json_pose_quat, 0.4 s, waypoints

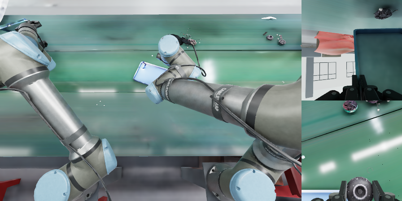R 605 -105 84, 47 -17 -87, -35 -94 0, 40. L 830 715 160, 84 47 -28, -49 87 0, 6. Camera 75 8 749, 40 0 -92, 0 -100 0
{"right": {"position": [0.605, -0.105, 0.084], "rotation": [0.045, 0.950, -0.171, 0.255], "gripper": 0.040}, "left": {"position": [0.830, 0.715, 0.160], "rotation": [0.582, -0.203, 0.773, 0.152], "gripper": 0.006}}

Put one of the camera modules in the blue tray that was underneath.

{"right": {"position": [0.581, -0.060, 0.064], "rotation": [0.047, 0.951, -0.172, 0.254], "gripper": 0.000}, "left": {"rotation": [0.582, -0.204, 0.773, 0.153], "gripper": 0.000}}
